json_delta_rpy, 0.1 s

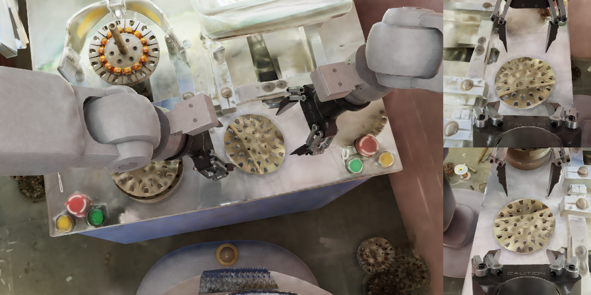R 342 -116 38, -9 40 -91, 97 24 1, 77. L 324 -8 40, 12 -46 -88, -97 -24 -1, 77. Camera 126 13 836, 24 -1 -97, -6 -100 0

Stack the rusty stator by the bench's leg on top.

{"right": {"position": {"x": 0.2, "y": -0.1, "z": -6.8}, "rotation": {"roll": -0.2, "pitch": 0.0, "yaw": 0.0}, "grip": 0.75}, "left": {"position": {"x": 0.6, "y": 0.0, "z": -6.9}, "grip": 0.75}}
